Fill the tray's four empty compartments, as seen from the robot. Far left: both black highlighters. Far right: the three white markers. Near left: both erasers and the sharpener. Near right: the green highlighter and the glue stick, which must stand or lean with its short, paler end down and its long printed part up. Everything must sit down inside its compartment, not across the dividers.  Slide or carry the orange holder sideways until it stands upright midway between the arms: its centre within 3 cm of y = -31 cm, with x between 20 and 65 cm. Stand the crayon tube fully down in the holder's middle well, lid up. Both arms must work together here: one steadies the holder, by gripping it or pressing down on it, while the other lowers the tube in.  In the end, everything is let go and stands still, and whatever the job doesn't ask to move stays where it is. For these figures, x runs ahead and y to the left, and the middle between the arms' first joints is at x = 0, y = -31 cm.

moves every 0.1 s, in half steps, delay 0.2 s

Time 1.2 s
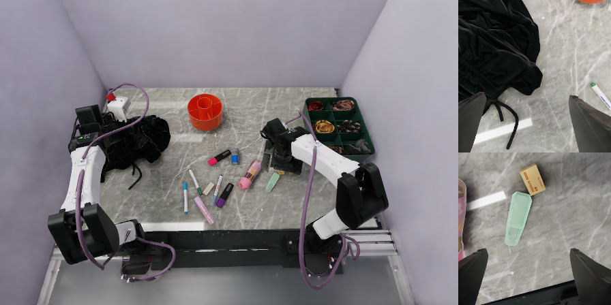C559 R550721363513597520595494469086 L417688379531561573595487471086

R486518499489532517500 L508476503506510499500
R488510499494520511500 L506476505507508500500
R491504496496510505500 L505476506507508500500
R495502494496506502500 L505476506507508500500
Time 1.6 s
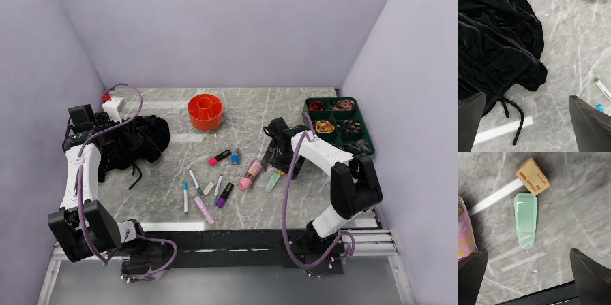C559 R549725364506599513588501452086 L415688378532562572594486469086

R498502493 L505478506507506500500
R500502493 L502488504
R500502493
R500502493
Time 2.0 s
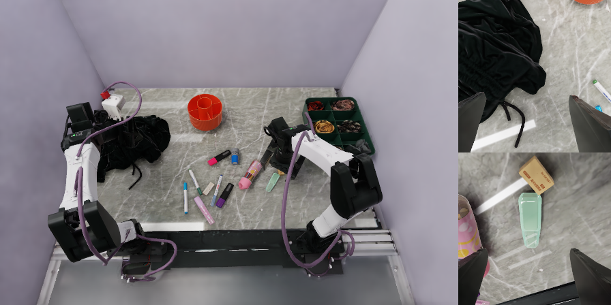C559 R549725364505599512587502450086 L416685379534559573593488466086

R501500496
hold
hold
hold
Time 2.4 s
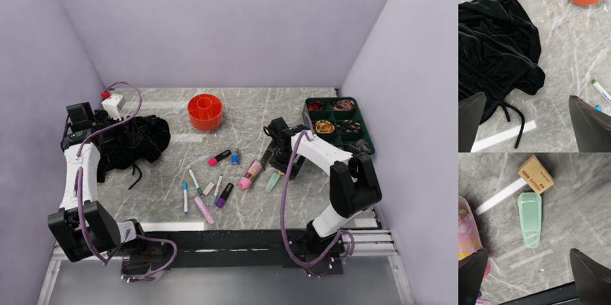C559 R549725364506599511586501449086 L416685379535559573593488465086

hold
hold
hold
R498498503
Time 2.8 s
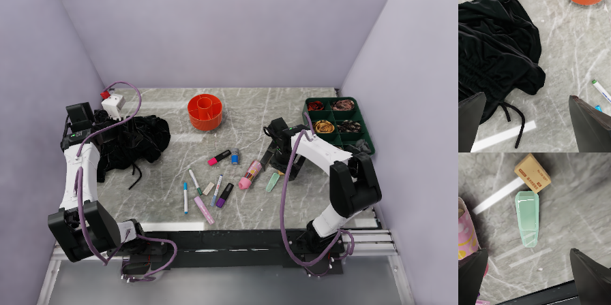C559 R549725363506599511586501449086 L416685379535559573593488466086

R498498503
hold
R498498503
hold
R498498503
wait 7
R505504506502500501465
R512506514502500501465
R519516522502500501476
R526524532
R524538531
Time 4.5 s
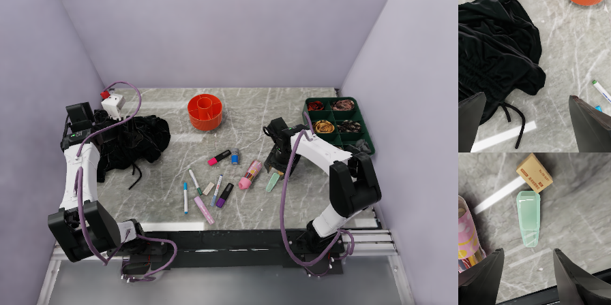C559 R549726364506599511586500450052 L416685379535559573593488466086

R516544525
R508538516
R508540503
R509542494
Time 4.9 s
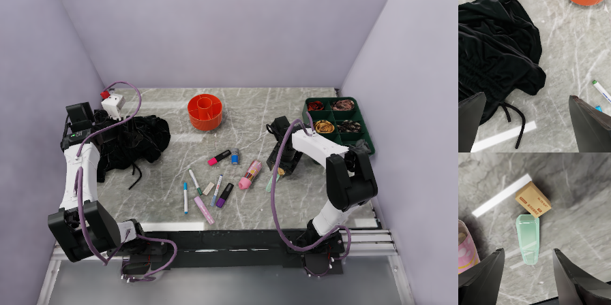C559 R551730369506599512586501449052 L416685379535559573593488466086

R511542488
R511534488
R510530490
R510530490
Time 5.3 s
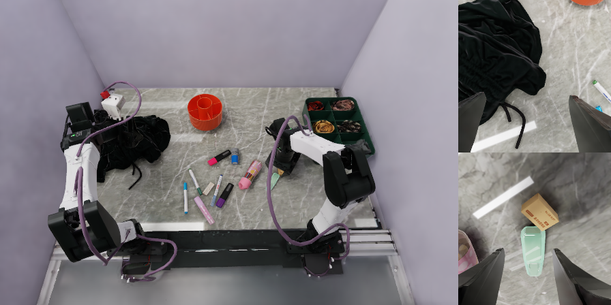C559 R551734370505599513586502450052 L416685379534559573593488466086

R510532487
R511534486
R507532488
R507526488
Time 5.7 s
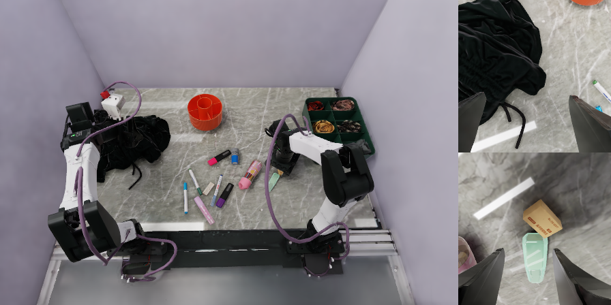C559 R551736370505599513586502450052 L416685379534559573593488466086

R508522486
R509518484
R511518483
R511518483
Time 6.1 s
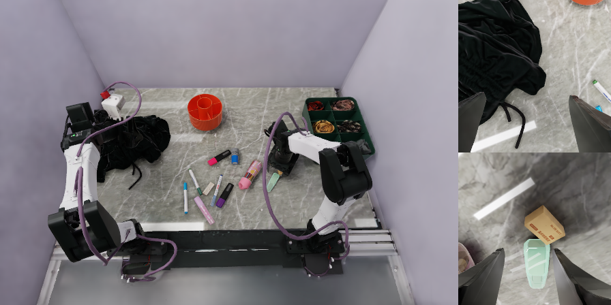C559 R551737371505599514586503450052 L416685379534559573593488466086

R509514484
R506506492
R504502498
hold
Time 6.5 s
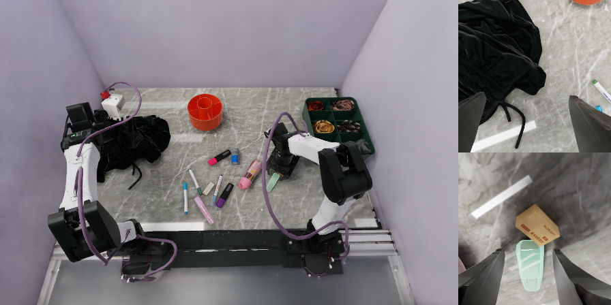C559 R551739368505599512586501450052 L416685379534559573593488466086

hold
hold
hold
hold
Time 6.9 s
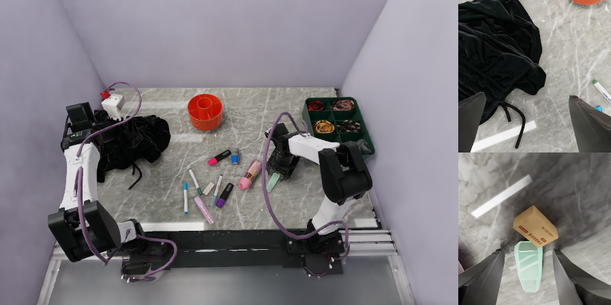C559 R552739368505599512586501450052 L416685379534559573593488466086

R500500500500498500460
R500500500500498500460
R500500500500498500460
R500498500500500500475
R500498500500500500475
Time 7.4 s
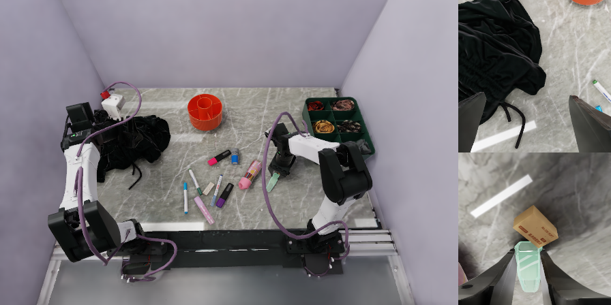C559 R552739368505599511587501450025 L416685379534559573593488466086

R500500500500500500475
R500478500
R500460500
R499424502
R497390508
R494398515508500503490
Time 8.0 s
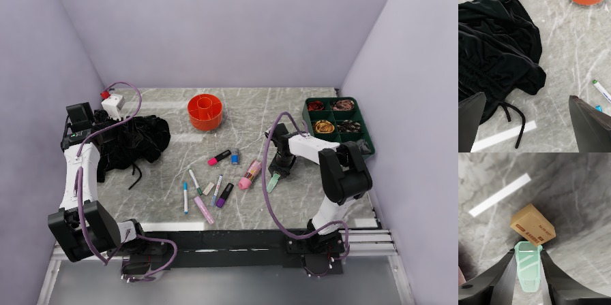C559 R552738367506599509587499450025 L416685379534559573593488466086

R496428509506500502490
R501466496
R501482496
R499482504
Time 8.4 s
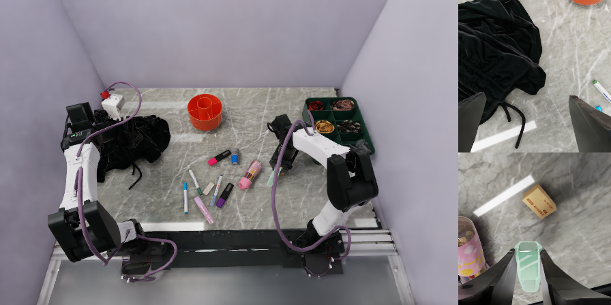C559 R552728368505599512587502450025 L416685379534559573593488466086

R497482508
R497482510
R497486510
R498490506
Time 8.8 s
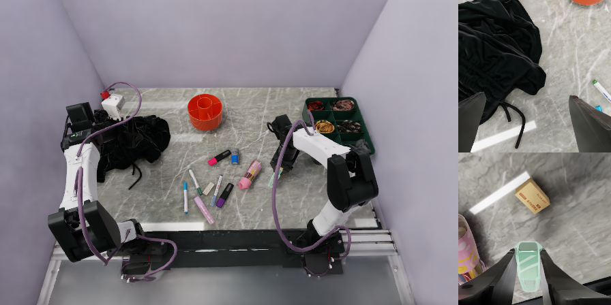C559 R552727368505599511587501450025 L416685379534559573593488466086

R499494502
R499496502
R500496503
R500496503
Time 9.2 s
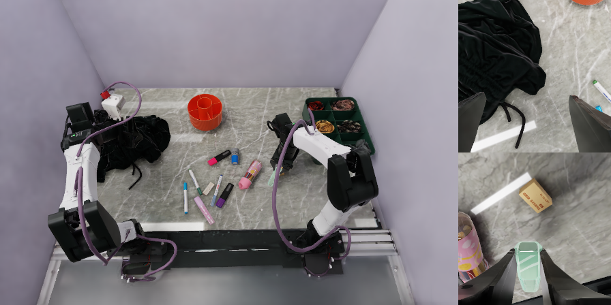C559 R552726368505599511587501450025 L416685379534559573593488466086

hold
hold
hold
hold
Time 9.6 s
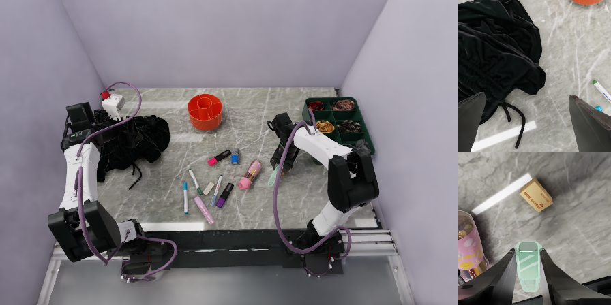C559 R552726369505599512587502450025 L416685379534559573593488466086

hold
R524486511510510493490
R550470523520518487490
R588446539533532477490
R618434550541542466490
R637430554544550455490
R646428558544552448490
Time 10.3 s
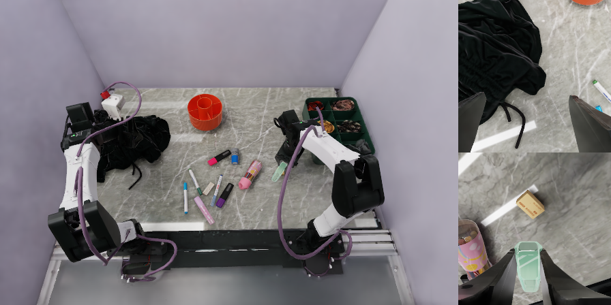C559 R561718373511597523581504442025 L416685379534559573593488466086

R653426563544554443490
R658426567543556440490
R661426569541556436490
R664426572541556433490
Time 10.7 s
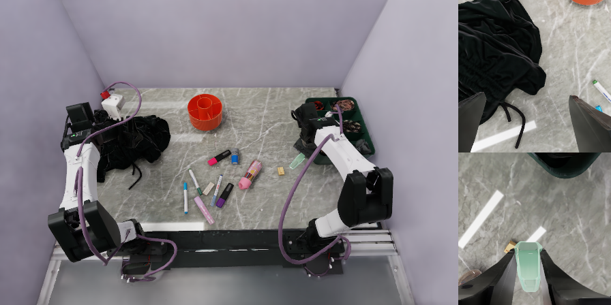C559 R582707381538586534565501424025 L416685379534559573593488466086

R667434571536556429490
R668444570530556427490
R669456568524556425490
R670460567521556423490
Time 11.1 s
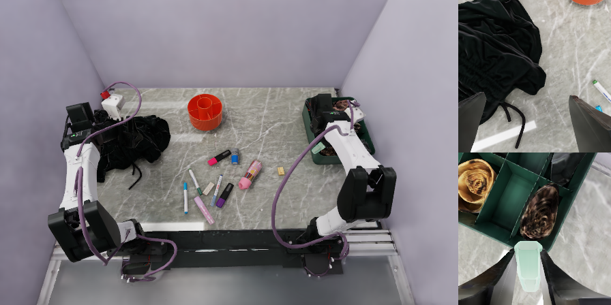C559 R605697390569565534544500410025 L416685379534559573593488466086

R658464560518552426490
R646466553516548429490
R616468543514540442490
R595472534512532454490
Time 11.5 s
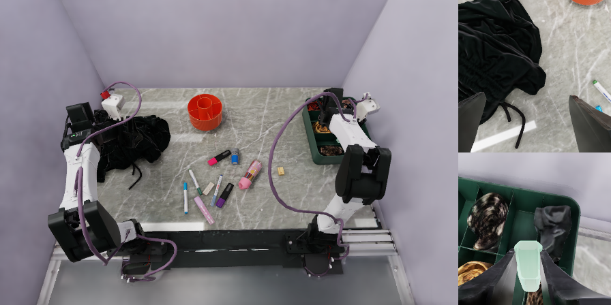C559 R629694398591538519522496403025 L416685379534559573593488466086

R566486525509522469490
R548498519506516479490
R530502510504512488490
R516506505502510491490
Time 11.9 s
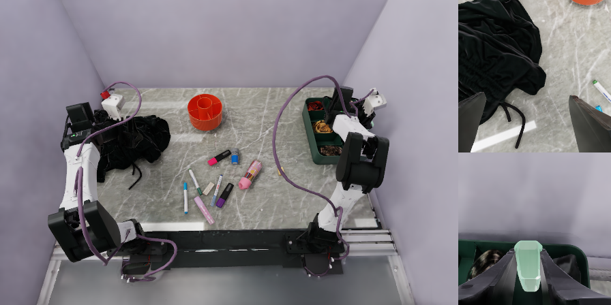C559 R642692403597522511512497401025 L416685379534559573593488466086

R509506502500508493490
R507508500500508493490
R506510499499506494490
R504514498498506496490
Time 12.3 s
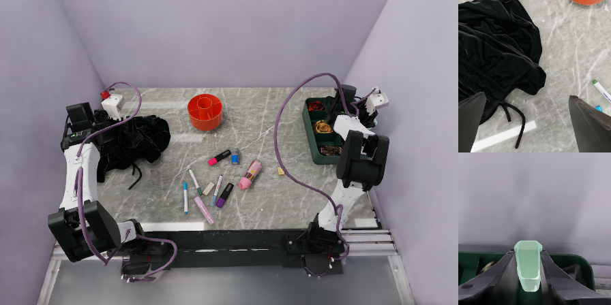C559 R643690403597520510511499401025 L416685379534559573593488466086

R502516497497506498490
R501512496
R500506497
hold
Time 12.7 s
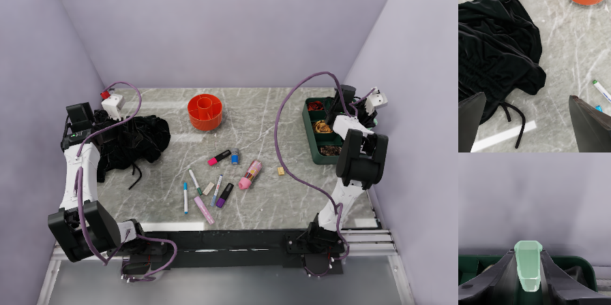C559 R644692403598518508508497400025 L416685379534559573593488466086

hold
hold
hold
R506518499
